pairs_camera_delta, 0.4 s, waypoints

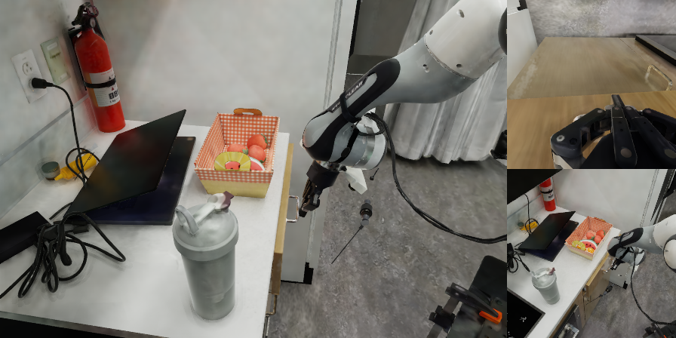R 137 121 970, -32 81 49, -11 48 -87, 0. Camera 551, 1 -81 -59

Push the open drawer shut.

position x=-40 y=+0 z=+13 rotation rx=-1.7 ry=+0.8 rz=+0.7
